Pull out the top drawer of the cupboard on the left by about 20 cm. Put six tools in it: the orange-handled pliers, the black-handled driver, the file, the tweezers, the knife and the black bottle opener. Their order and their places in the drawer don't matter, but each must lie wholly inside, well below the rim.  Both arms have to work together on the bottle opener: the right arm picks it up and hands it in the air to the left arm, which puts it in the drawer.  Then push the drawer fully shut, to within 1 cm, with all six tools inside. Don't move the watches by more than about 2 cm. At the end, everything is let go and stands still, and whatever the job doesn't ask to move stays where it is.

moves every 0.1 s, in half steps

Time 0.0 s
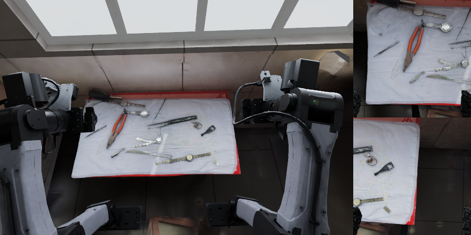C563 R562634320496589545600501506094 L427632313500588547600498504094

L489508503499498504460
L477514505497498509460
L447534514491496520468
L419548522490494530489
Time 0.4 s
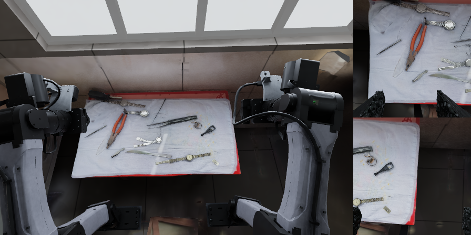C563 R562634320496589545600501506094 L424634313496590544600502505048

L382566533484490543494
L361576538482490553500
L348578545482490561500
L342576545482490566500
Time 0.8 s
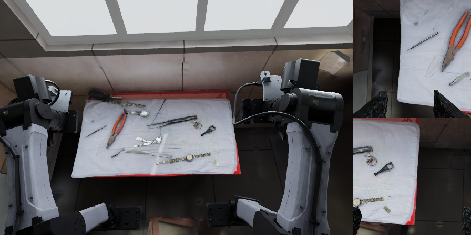C563 R562634320496589545600501506094 L406649317475591532597523509045

L338570545484490568500
L331564545483488570500
L327558544483488570500
L326554543482488572500
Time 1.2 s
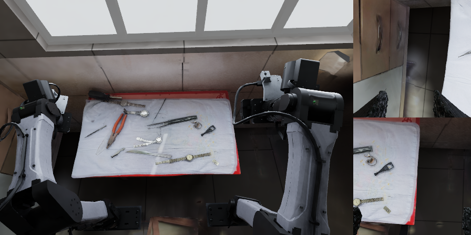C563 R562634320496589545600501506094 L387662321452585522588547509045

L324550541482488572500
L323544538482486572500
L322538536482486572500
L323532532482486574500
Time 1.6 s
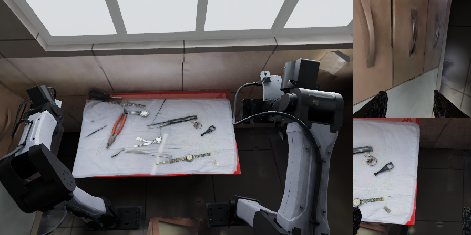C563 R562634320496589545600501506094 L359676327426567508568573504045

L333526527483486570500
L343518524484486566500
L376500518490488556500
L402480516494488549500
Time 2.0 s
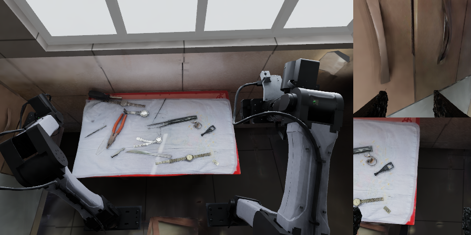C563 R562634320496589545600501506094 L341687329414550500550586497045

L436456517503492537500
L456448517508492528500
L472458508506494519500
L480472504504492514500
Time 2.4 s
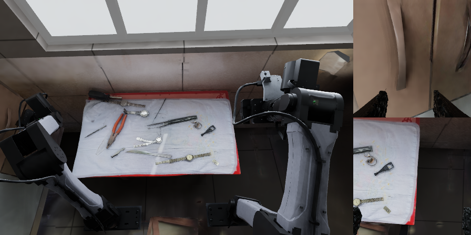C563 R562634320496589545600501506094 L335684332408540499540592497045

L483480501503494511500
L484484499503492509500
L487488500502494507500
L490494499501496504500
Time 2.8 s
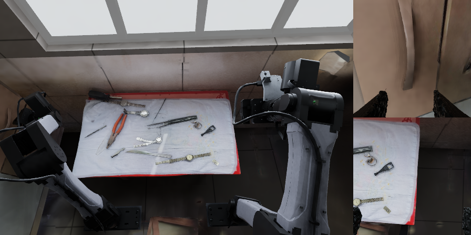C563 R562634320496589545600501506094 L333682332407536498536593499045

L497500497
hold
hold
L502504501
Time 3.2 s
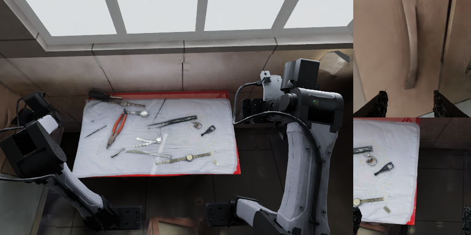C563 R562634320496589545600501506094 L332681332406535497535594499045

L502504501
L502504501
L502504501
hold
hold
L502504501
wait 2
L485508499
L470514496
L447518495
L431516498
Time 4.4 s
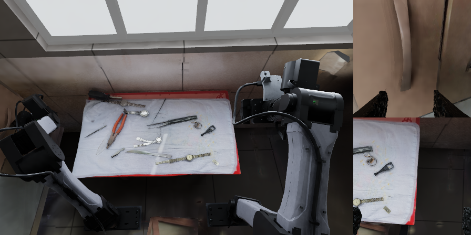C563 R562634320496589545600501506094 L328685329407536493536593497045

L428510508506504502500
L434506514508508503500
L443504519508510501500
L449504519506510500500
